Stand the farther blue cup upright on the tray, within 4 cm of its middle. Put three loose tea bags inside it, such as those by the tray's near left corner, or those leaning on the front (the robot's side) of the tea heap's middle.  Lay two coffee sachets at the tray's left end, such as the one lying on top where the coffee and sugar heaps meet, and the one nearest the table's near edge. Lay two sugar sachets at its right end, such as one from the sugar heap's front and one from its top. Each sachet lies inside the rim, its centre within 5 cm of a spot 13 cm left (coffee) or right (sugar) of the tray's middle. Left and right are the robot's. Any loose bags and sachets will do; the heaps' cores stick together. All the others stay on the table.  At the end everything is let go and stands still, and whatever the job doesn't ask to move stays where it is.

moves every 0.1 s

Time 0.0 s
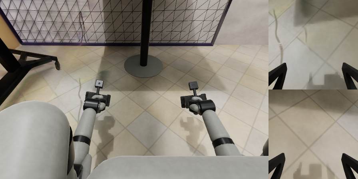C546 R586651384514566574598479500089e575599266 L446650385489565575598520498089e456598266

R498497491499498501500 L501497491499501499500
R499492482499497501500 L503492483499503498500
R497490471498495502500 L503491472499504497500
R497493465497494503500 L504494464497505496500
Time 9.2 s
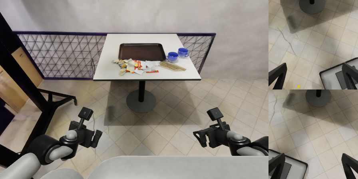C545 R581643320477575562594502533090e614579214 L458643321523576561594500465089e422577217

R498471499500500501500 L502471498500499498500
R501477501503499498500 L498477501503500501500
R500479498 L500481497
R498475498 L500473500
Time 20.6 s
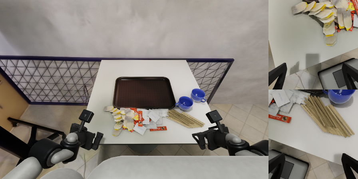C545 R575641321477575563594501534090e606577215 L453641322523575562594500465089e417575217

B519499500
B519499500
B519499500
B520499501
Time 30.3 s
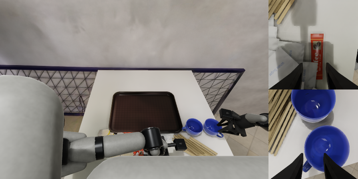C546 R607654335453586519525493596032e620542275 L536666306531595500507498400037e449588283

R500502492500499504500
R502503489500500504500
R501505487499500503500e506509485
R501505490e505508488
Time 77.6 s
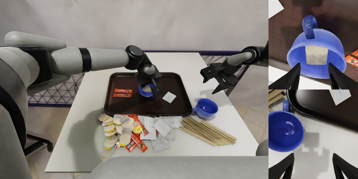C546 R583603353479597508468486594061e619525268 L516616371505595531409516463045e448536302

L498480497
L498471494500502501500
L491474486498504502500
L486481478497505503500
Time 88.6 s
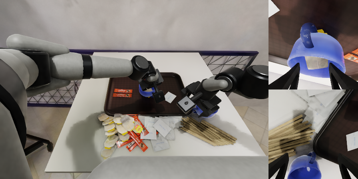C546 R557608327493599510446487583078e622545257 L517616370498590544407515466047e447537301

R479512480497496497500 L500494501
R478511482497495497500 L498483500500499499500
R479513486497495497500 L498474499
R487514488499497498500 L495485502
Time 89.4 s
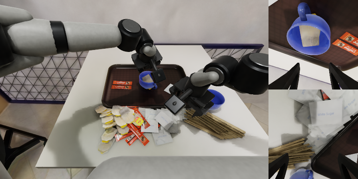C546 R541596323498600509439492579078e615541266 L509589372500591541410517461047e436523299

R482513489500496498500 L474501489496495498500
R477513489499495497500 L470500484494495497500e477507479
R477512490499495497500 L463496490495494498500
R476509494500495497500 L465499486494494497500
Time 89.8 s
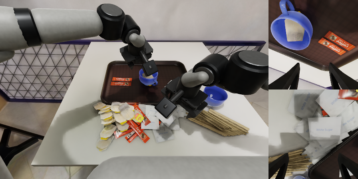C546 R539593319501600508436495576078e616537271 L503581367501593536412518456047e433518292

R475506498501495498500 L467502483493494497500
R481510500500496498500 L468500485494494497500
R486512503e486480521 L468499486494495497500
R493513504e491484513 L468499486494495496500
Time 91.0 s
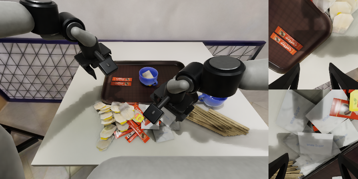C546 R531598320503600509432496573078e610531281 L469580350507599514425514435047e419510268

R499502500 L486502495497497498500
L487503496498497498500
L490502497498498499500
L493502498
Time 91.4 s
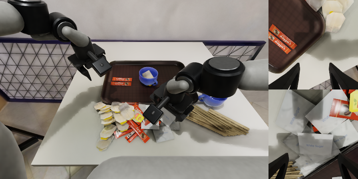C546 R531599320503600509432496573078e609531282 L466580348508599512427514433047e418509266

L494503498499498499500
L492503497
L491503497498498498500
L494503497
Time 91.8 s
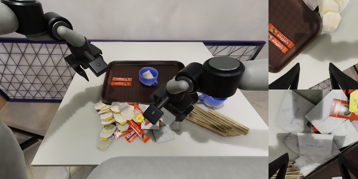C546 R531599320503600509432496573078e609531282 L463580347510599510428514432047e418509264

L495503499
L498502500
L499502501
L499502501
L499502501
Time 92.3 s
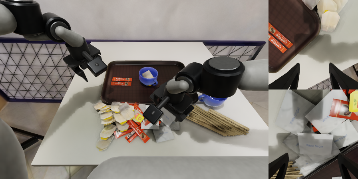C546 R531599320503600509432496573078e609531282 L463580347510599510429514431047e418509264

L499502500
L500502500
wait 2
R499501499500496500500
R499501497499494500500
R499501493498488500500
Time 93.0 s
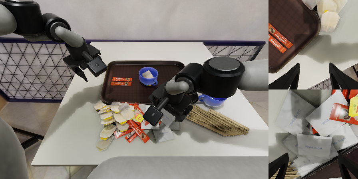C546 R530598319502600510426495568078e610531281 L462580347510599510429514431047e418509264

R500501491497485500500
R501501489496483499500
R502500489496482499500
R502499491497482499500
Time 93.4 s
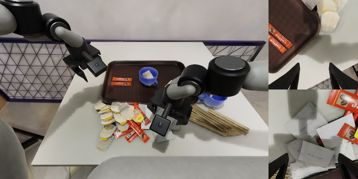C546 R529599315500600505413497550078e612532279 L462580347510599510429514431047e418509264

R502498493497483499500e501489498
R501498493497483499500e498483501
R498495494498482500500
R498497491498481500500
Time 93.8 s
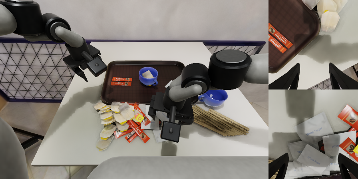C546 R529598311500600502403500526078e612528279 L462580347510599510429514431047e418509264

R499499491497482500500
R498498494498482500500e494487506
R498497495498482500500e492484507
R498497495498482500500
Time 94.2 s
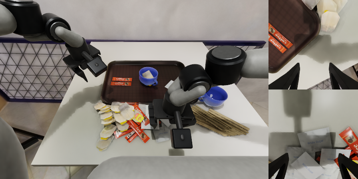C546 R528598306500600497400500500078e610524281 L462580347510599510429514431047e418509264

R498499495498482500500
R499503497499487500500
R499506498499493500500
R499507500499496500500e495495505
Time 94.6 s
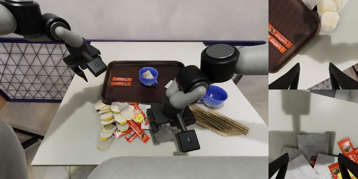C546 R527600304501600495402500481078e608523283 L462580347510599510429514431047e418509264

R500506500499497500500e495494505
R501505501
R500505501
R501508500
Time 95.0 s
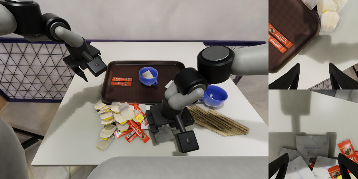C546 R527601305501600496402500478078e607522285 L462580347510599510429514431047e418509264

R501506499
R501504499
hold
hold
R500504502499500500500
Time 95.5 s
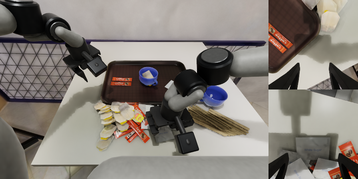C546 R527602304501600495402500478078e607522285 L462580347510599510429514431047e418509264

R500506503
R500506503
R500505504
R500507503e497496503
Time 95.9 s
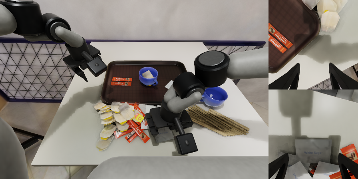C546 R527605304501600494402499478078e606523286 L462580347510599510429514431047e418509264

R500506502e496494503
R501505503
R501506501
R501507500
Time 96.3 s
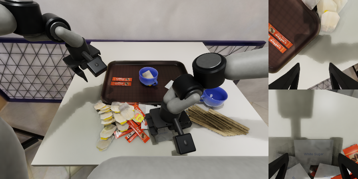C546 R527607305501600495402500478078e605522287 L462580347510599510429514431047e418509264

R500507499
R500508499e496496503
R500508499e496495503
R501506500
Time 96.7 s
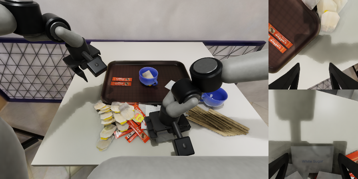C546 R527610304500600494402499478078e604521288 L462580347510599510429514431047e418509264

R501504502
R501505501
R501505501
R501507500e496496503
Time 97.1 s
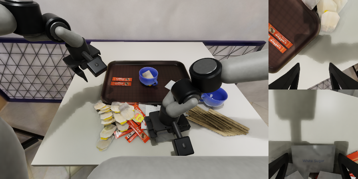C546 R527610305501600495402499478078e604521288 L462580347510599510429514431047e418509264

R500500500
hold
R500500499
hold
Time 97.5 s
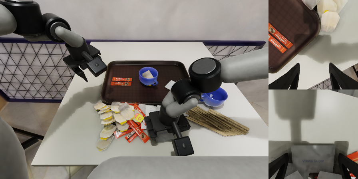C546 R527610305501600495402500478078e603520289 L462580347510599510429514431047e418509264

R500500499500500500477
R500500499500500500477e503505499
R500500499499500500487e503505499
R501501500499500500493
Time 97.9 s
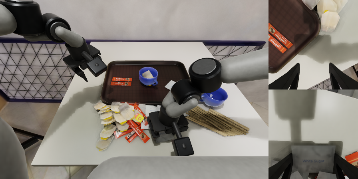C546 R527610305501600495403499478063e603520289 L462580347510599510429514431047e418509264

R501501500499500500493
R501501499500500500493
hold
hold
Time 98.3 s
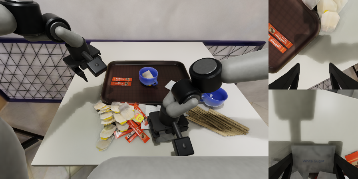C546 R527610305500600494402499478063e604520288 L462580347510599510429514431047e418509264

R501501498
R502500495
R502496491
R502492490
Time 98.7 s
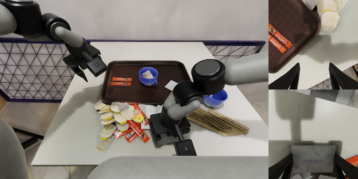C546 R528609302501600494403500477063e605521287 L462580347510599510429514431047e418509264

R500481495
R500473497
R500472503
R500477505
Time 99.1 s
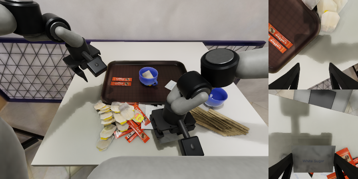C546 R528601300501600493402499478063e608521283 L462580347510599510429514431047e418509264

R500488504
R500495504
R500498503
R499499503
R499499503
R499499503
R500499503
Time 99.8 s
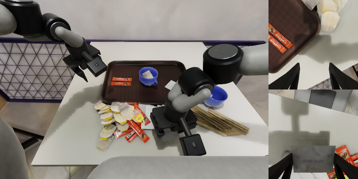C546 R528598300501600493403499478063e608520282 L462580347510599510429514431047e418509264

R499499502
hold
hold
hold
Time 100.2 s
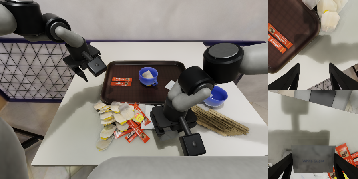C546 R528598301501600494403499478063e608519282 L462580347510599510429514431047e418509264

hold
R502499505500502500485
R503496510500504500490
R507492521500508500490
R511492527499510500490
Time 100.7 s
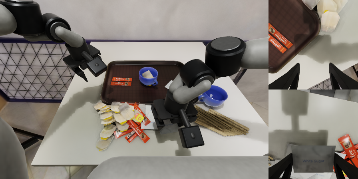C546 R529595306500600494401499485063e608519281 L462580347510599510429514431047e418509264

R513493532500512500490
R513495532500512500490
R513498533500512500490
R514499535500511500490
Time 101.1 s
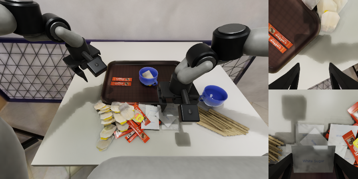C546 R534592320497600495400497501063e609520281 L462580347510599510429514431047e418509264

R514501534500511499490
R514503533500511499490
R513506531499511499490
R514507533499512499490
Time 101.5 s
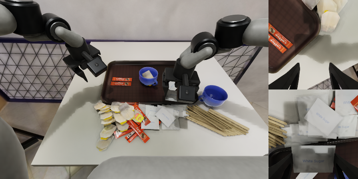C546 R539591334496600496402497517063e608520283 L462580347510599510429514431047e418509264

R514507533499512499490e489492511
R513508532499512499490e488490512
R511506533500511499490
R509504534501511500490
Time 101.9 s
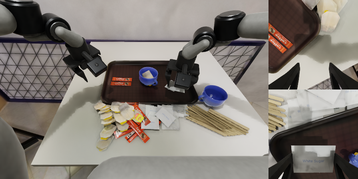C546 R544592347497600496406498533063e604517288 L462580347510599510429514431047e418509264

R511508533500512501490
R511512532499512501490e485499515
R511514531498512500490e483499517
R510513531499511500490
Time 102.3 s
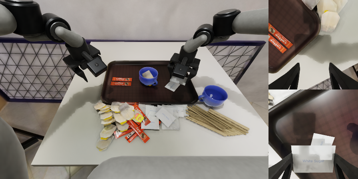C546 R549594359496600496412498547063e600517292 L462580347510599510429514431047e418509264

R509512532500511501490
R510517531499512500490
R510525527498512500490
R508527526499511500490
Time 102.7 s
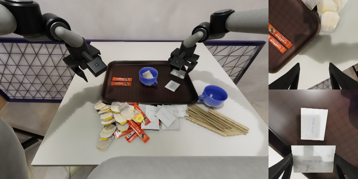C546 R553598374494600498421497561063e593521299 L462580347510599510429514431047e418509264

R506529518499509500490
R505530512499507500490
R501525504499504500490
R501519501
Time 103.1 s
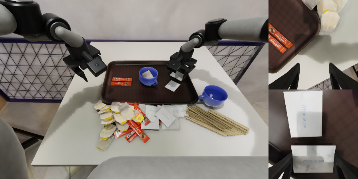C546 R555606378494600498426497568063e590526302 L462580347510599510429514431047e418509264

R500511499499500500514
R501508500500500500514
R502506499500500500513
R501506498
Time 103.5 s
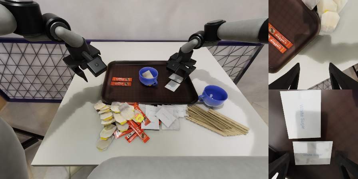C546 R555606379494600499427496568076e590526303 L462580347510599510429514431047e418509264

R501506498
R501506499
R501506499
R501505498
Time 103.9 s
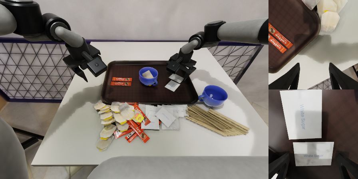C546 R555607379493600498427496568076e590527303 L462580347510599510429514431047e418509264

R501503499
R500496499
R500491499
R501480498499502500500
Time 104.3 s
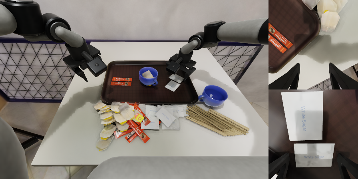C546 R555607378494600498426497568076e590526303 L462580347510599510429514431047e418509264

R504469498500505501500
R508464496501508503500
R511465493501510504500
R515468489501511504500e520482479
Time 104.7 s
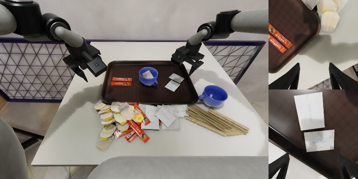C546 R558595375490600499435494576076e596520297 L462580347510599510429514431047e418509264

R517470487501510504500e521483476
R521474485501511504500
R524479483500512504500
R526484480500511504500
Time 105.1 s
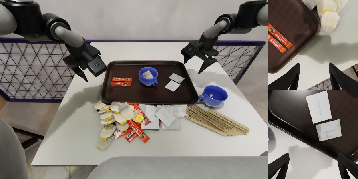C546 R566586369485599502447490584076e605516287 L462580347510599510429514431047e418509264

R526486480500511504500
R527489481500510503500
R524491483501509503500
R517494487501507502500
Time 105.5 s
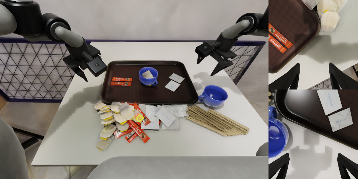C546 R575583363482598505458488590076e613518277 L462580347510599510429514431047e418509264

R514496489500505502500
R513498490500504501500
R512499490500505501500
R509499491499504501500
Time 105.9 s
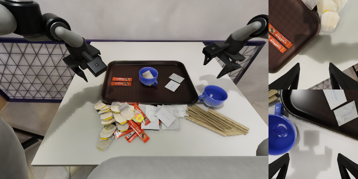C546 R580583359480598507465486593076e618522270 L462580347510599510429514431047e418509264

R508498493499503501500
R506498496
R505500495500502501500
R506501494
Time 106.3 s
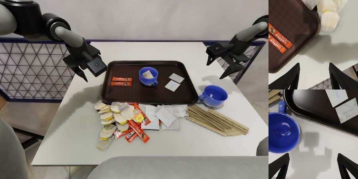C546 R582582358479597507467486593076e619525268 L462580347510599510429514431047e418509264

R507501494499503501500
R506501495
R503500496
R501500497
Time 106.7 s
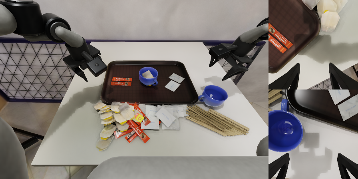C546 R584583356478597508470485594076e621528265 L462580347510599510429514431047e418509264

hold
hold
hold
hold
hold
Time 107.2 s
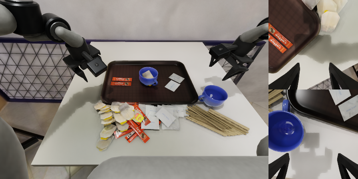C546 R584583356478597507470486594076e621528265 L462580347510599510429514431047e418509264

hold
hold
hold
hold
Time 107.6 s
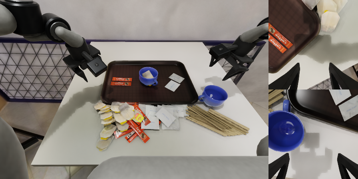C546 R584583356478597507470486594076e621528265 L462580347510599510429514431047e418509264

hold
hold
hold
hold
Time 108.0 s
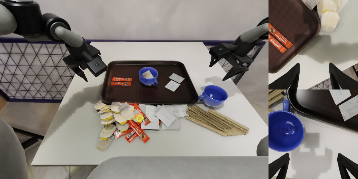C546 R584583356478597507470486594076e621528265 L462580347510599510429514431047e418509264

hold
hold
hold
hold
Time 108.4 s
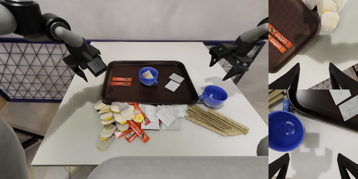C546 R584583356478597507470486594076e621528265 L462580347510599510429514431047e418509264

done
